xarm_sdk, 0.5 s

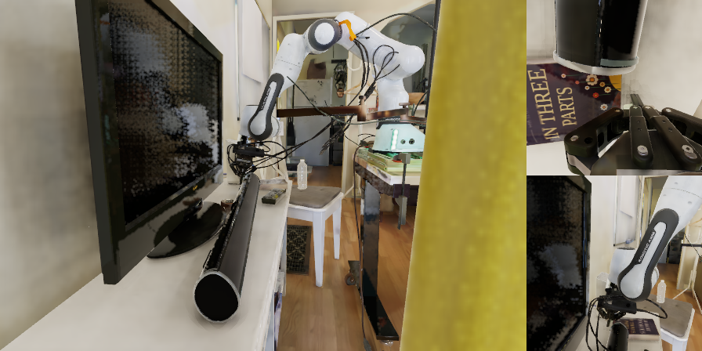R 634 -5 28, 17 -3 -98, 97 20 16, 0. Camera 403 1216 319, 10 -97 -21, -99 -10 0
arm.set_servo_cartesian([633.8, -5.4, 27.8, 170.7, 3.9, 101.3])
arm.set_gripper_position(0)

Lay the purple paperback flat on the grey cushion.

arm.set_servo_cartesian([581.5, -15.6, 28.9, 172.1, 1.6, 101.7])
arm.set_gripper_position(1)
